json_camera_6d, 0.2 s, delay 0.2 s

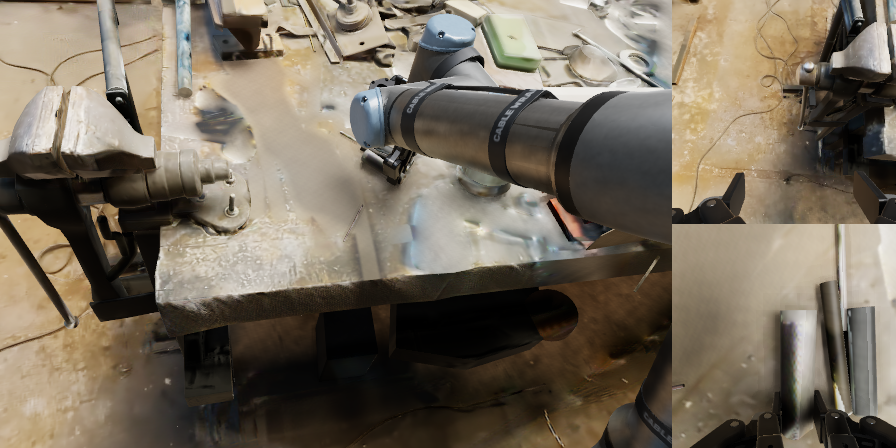R 119 -98 935, -14 57 81, 57 -62 54, 28. L -480 7 319, -24 13 96, 95 -19 26, 87. Camera 699, 14 -57 -81
{"right": {"position": [0.119, -0.098, 0.935], "rotation": [-0.811, -0.535, 0.235, 0.567, -0.621, 0.542], "gripper": 0.028}, "left": {"position": [-0.480, 0.007, 0.319], "rotation": [-0.216, -0.973, 0.083, 0.948, -0.188, 0.258], "gripper": 0.087}}

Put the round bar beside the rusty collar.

{"right": {"position": [0.124, -0.120, 0.905], "rotation": [-0.811, -0.536, 0.234, 0.567, -0.621, 0.541], "gripper": 0.000}, "left": {"position": [-0.480, 0.007, 0.319], "rotation": [-0.216, -0.973, 0.083, 0.948, -0.188, 0.258], "gripper": 0.087}}
